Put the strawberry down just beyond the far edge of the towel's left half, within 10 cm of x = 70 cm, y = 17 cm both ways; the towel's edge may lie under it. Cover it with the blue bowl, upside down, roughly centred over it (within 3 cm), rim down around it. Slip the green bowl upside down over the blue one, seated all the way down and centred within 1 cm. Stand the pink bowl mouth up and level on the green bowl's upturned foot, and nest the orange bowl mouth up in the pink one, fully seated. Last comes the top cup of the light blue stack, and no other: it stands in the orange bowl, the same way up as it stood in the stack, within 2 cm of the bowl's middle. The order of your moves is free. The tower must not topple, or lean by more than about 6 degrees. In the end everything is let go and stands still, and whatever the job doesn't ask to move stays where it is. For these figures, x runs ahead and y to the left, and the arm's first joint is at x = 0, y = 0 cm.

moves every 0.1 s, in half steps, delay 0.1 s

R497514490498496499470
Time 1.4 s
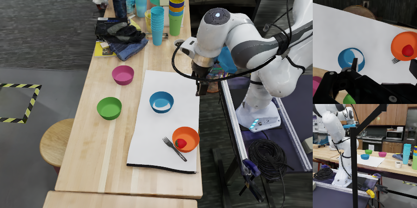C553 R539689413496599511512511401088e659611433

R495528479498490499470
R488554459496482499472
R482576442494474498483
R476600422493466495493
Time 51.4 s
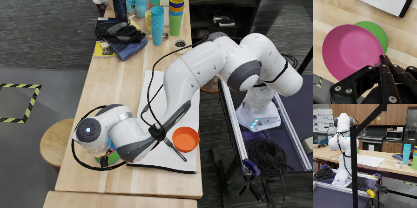C553 R450728360494596527523527407003e557637397

R504504501
R506504502
R505502504
R504498501
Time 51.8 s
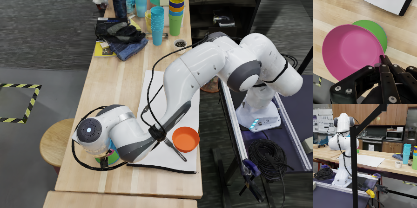C553 R449729360494596526523527407003e557637397

R504496501
R504496501
R504496501500500500533
R504496501500500500533
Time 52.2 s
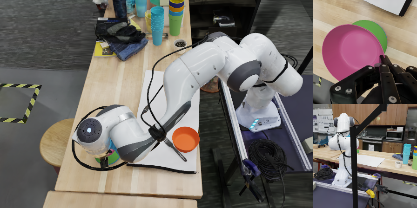C553 R449729360494596526523527407004e557637397

R504496501500500500531
R504496501500500500522
R504476495500500500512
R504460489
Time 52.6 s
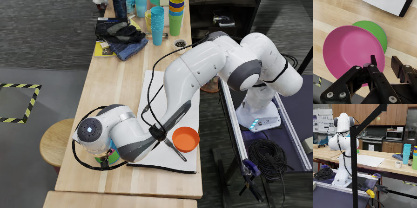C553 R450729360493596526523527407036e558636397

R519452488
R538452489
R575472499503498497500
R609490507504496495500
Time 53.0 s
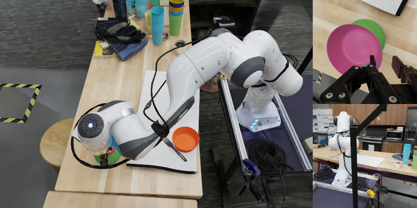C553 R451723358492597525524526406036e560633398

R642506515503494497500
R663514521503492499500
R680516528502492501500
R687514532500492500500
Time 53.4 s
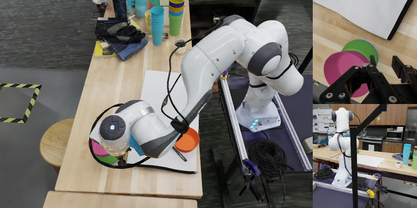C553 R468724359493596526527527408036e570622401

R688512535500492500500
R683510536499492502500
R679510536499492502500
R676510533497492503500
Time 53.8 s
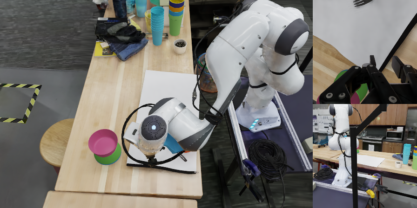C553 R495727362492596527532528409036e585610409

R672508531497492503500
R668508530497492503500
R652504528499492504500
R638504525499494504500
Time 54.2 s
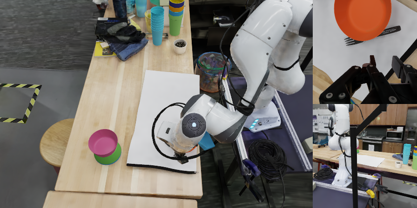C553 R522731366491596526537527411036e600603417

R604500518499496504500
R577496512
R538492506
R513492501
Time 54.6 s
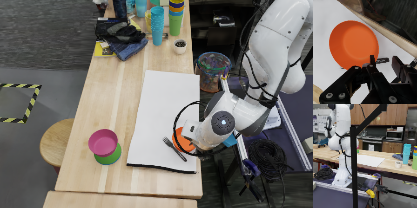C553 R540732369490596526539528412036e610600425

R496492494
R490492492
R489494489
R489494489
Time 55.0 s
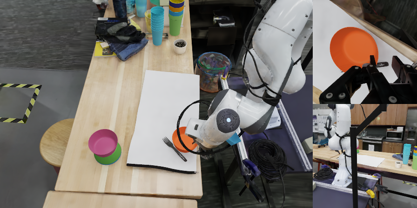C553 R542732370489596526539528412036e612600427

R488494491
R488494491
R489494494
R493498495
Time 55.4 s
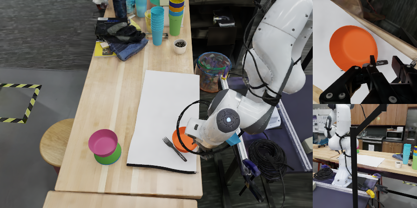C553 R541731369489596525538527412036e612600427

R496500499
hold
hold
R499504502
hold
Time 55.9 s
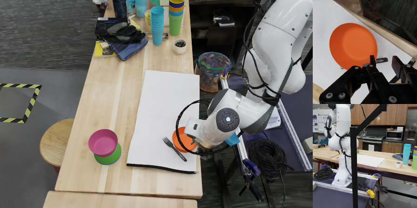C553 R540731369488596524538527412036e612600426

hold
hold
hold
hold
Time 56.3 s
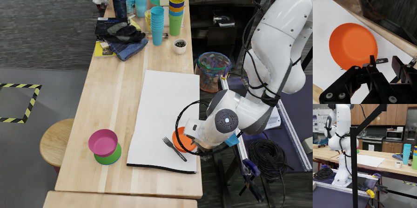C553 R540731369489596525538527412036e611600426

hold
R499514508
R495532518
R494552521
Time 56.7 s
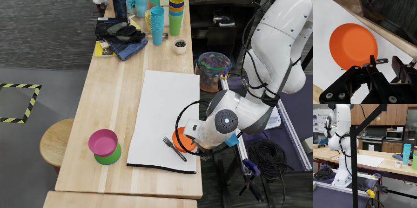C553 R540732369489596526538528412036e611600425

R493568523
R495570519
R496564516
R496544509495498502500
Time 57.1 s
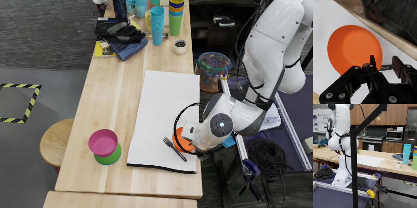C553 R539739372490596527539529412036e607601422

R498526506495498502500
R499512502493498502500
R499506502492500503500
R499504502492500503500
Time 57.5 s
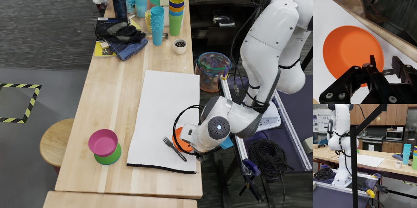C553 R538743373490596527539529413036e604601420

R501504503495500502500
R502502505
R505500504
R504498501
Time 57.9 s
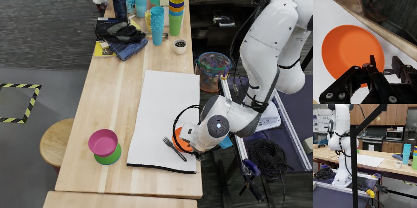C553 R538744373490596526539528412036e604601420

R504496500
R503494499
R503494499
hold
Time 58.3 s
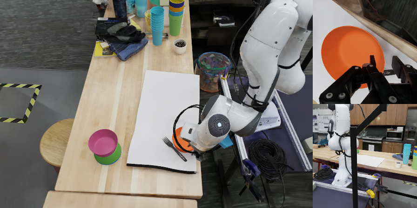C553 R538744373489596525539527412036e604601421

hold
hold
hold
hold
R499500502500500500464
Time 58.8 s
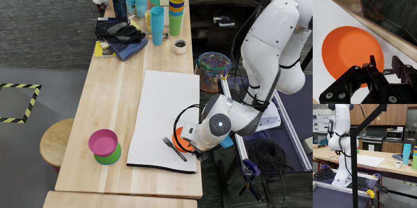C553 R539743373489596525539527412036e605601421

R499500502500500500464
R500500500500500500467
R500500500500500500477
R500500500500500500487
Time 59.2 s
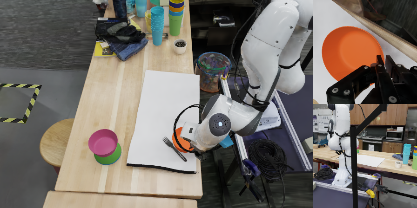C553 R539743373489596525539527412008e605601421

hold
R496478499
R494456500
R465438495
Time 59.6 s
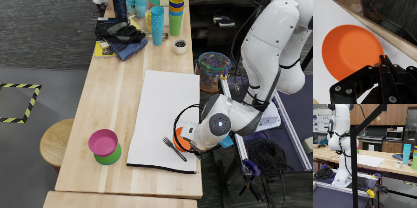C553 R538743373489596525538527412003e605601421

R440426490
R398422482
R366428477500498494497
R343434474500498494497
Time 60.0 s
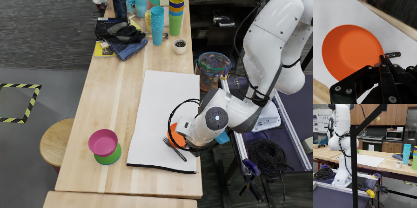C553 R530732372486596525537528411003e607600424

R333444471501498492497
R329452467502498490497
R326456462502496490497
R325458459504496491497
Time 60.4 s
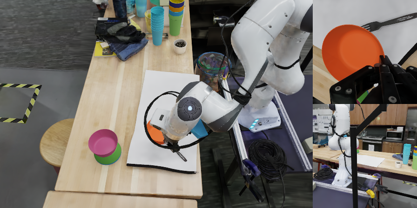C553 R507720370485596524536528411003e600602420

R323458458504496491497
R319466457502496490497
R316476456502496490497
R319496457502496490497
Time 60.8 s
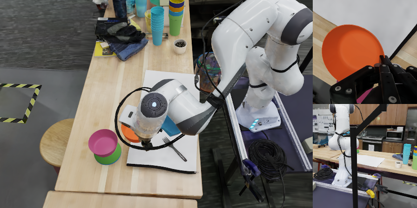C553 R483711367486596525536528411003e587608413

R324512457502496490497
R351526458501496492497
R376534459501496492497
R418528467500494494497
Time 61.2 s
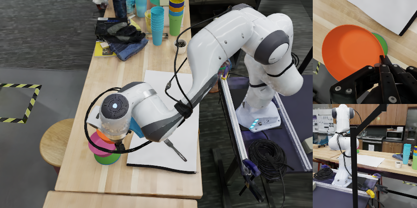C553 R461710365487596525536528411003e572618405

R451520471500494494497
R475510476500494494497
R486504480498494493497
R492502482498494493497
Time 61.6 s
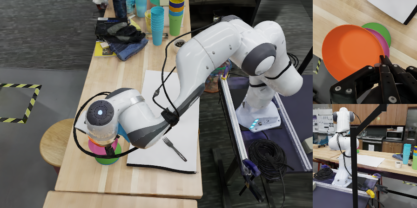C553 R454713363487596526536529411003e566625402

R493506485498494495497
R492506486500496496497
R493506491
R494502493
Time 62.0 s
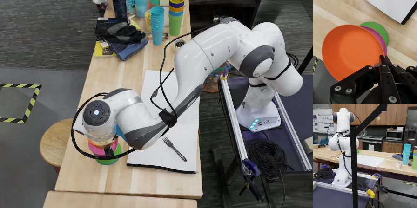C553 R453713361489596525538527412003e564626401

R497500497
hold
R501496503
R503498503
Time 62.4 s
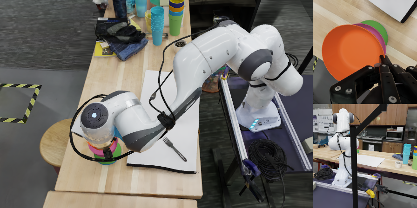C553 R452714360490596525539527412003e564628400

R503498503
R504500501
R504500501
R504500501
R504500501
R504500501
R499514502
R495528502
R493546502
R491560501
R490558498
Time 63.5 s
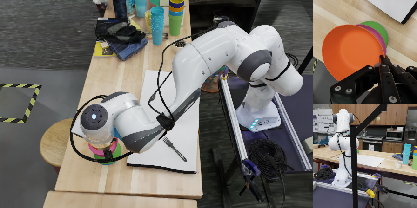C553 R452717361491596526539527412003e563629399

R490550498
R490538498
R490530498496500505497
R490520498496500505497
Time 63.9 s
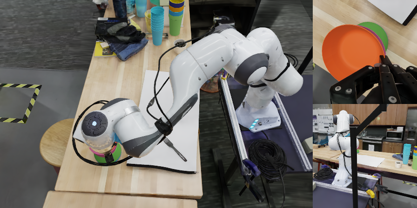C553 R452723361491596526540528413003e561631399

R492514499496500505497
R492510499496502505497
R493510497
R493510497
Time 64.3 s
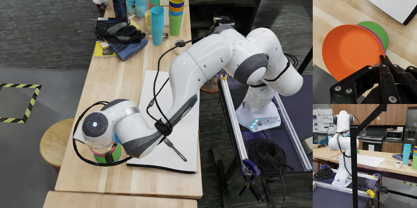C553 R452724361491596526540527413003e561631399

R493510497
R496508499
R498506499
hold
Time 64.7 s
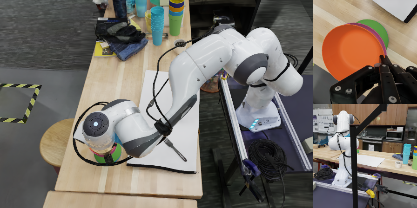C553 R451725361490596525540527412003e561631399

hold
hold
hold
hold
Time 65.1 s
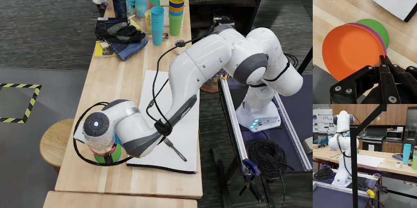C553 R451725361489596525539527412003e561631399

hold
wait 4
R501496503
R501496503502500501540
R501498503502500501540
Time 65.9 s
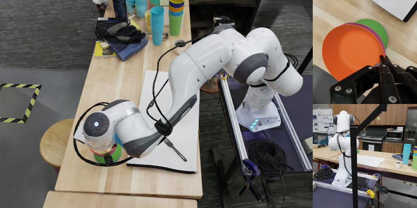C553 R451725360489596524539527412004e561631399

R501498503502498501540
R501500503502498501540
R505480498503498499540
R507460494502500501540
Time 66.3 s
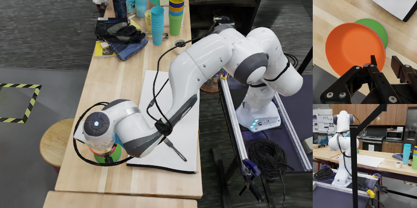C553 R451724360489596524539527412038e561631399

R512448509500502500540
R518442526501506498536
R527452570501514498526
R534466607499520497517
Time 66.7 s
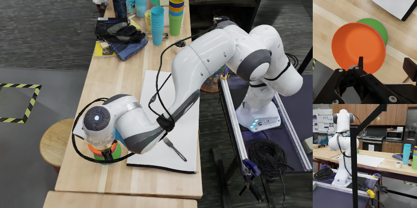C553 R452717362488596523537526411081e564626402

R543476645496524499507
R549478664494528500500
R552478667491530501500
R557478665491530501500
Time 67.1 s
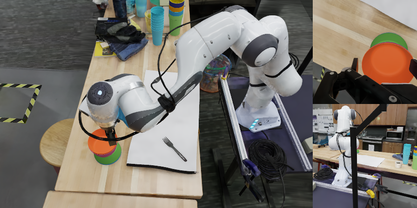C553 R456713385492597525525526407088e570618410

R559478659489530502500
R559480655489530502500
R555480654488530504500
R553480653488530504500
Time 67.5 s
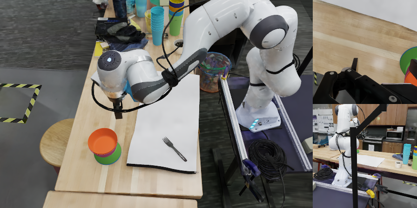C553 R462710408495597523512524404088e578611419

R549478653488530504500
R547478653486530503500
R545478652486530503500
R540478652486528503500
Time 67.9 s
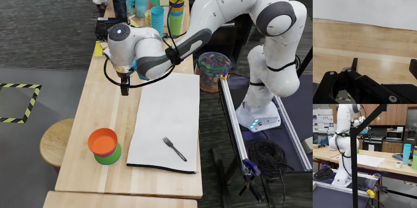C553 R470706434498598521495521402088e585606427

R539478652488526504500
R536476653488524504500
R534476652488524504500
R532476651488524504500
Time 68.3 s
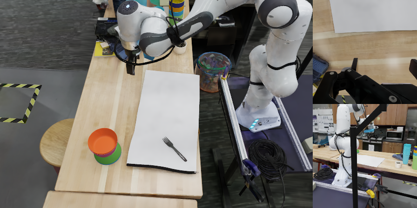C553 R477703459500599517478517404088e591604433

R532476653488524504500
R532476653488524504500
R531474655490524503500
R526470657490524503500
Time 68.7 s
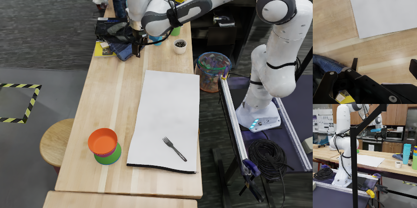C553 R484700483500599513464512408088e593603438

R522468660491524501500
R519468663489526500500
R515472668492526499500
R512474671492524499500
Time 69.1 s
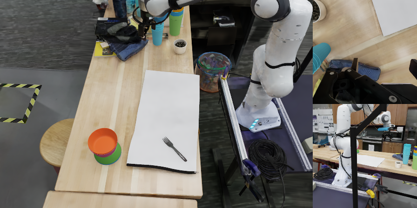C553 R492696507499600508449507414088e593604442

R509476673493524497500
R509476674493524497500
R506476676494522498500
R506476676495522496500
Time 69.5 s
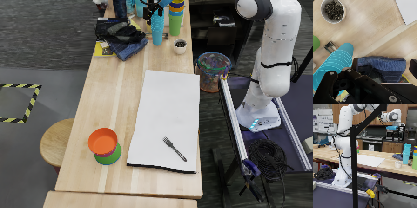C553 R498692532499600504436502423088e586608448

R501480661495518496500
R496482646495516496500e420584592
R487486613497508497500e435576582
R481490585497504497500
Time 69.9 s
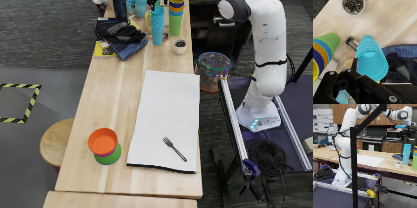C553 R504689556499600501425500434088e577616458

R474494550
R469496527
R469496514500494500500
R472496506500492500500
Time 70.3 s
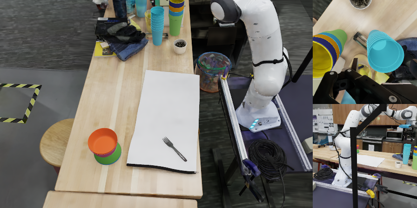C553 R504689562500600500423500436088e574620463

R476496506498494499500
R478496507498494499500
R479494509500494500500
R483492511
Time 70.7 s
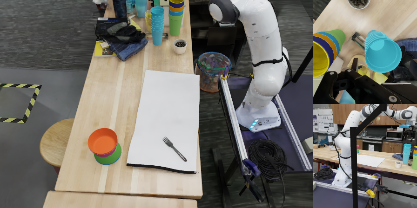C553 R503690561501600499424500435088e572622464

R488488508
R494488504
R499490502
R502494501
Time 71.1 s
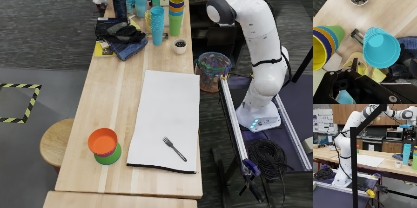C553 R501689562500600500425500433088e571623465

hold
hold
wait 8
R504518489
R507532481
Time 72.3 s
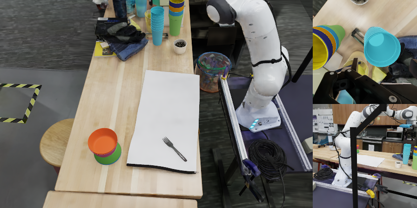C553 R501689563501600500425500434088e571623465

R505552482
R502560488
R503556493
R502546494
